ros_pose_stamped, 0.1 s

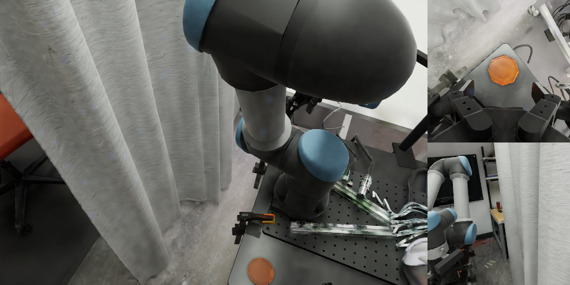R 72 -260 97, -1 1 -100, -67 -74 -1, 81. Camera 96 429 734, 24 -58 -78, -92 -38 0
pose: {position: {x: 0.0716, y: -0.2604, z: 0.0968}, orientation: {x: -0.934, y: 0.358, z: 0.006, w: 0.005}}
gripper: {position: 0.0805}

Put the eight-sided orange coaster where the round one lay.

finished: true
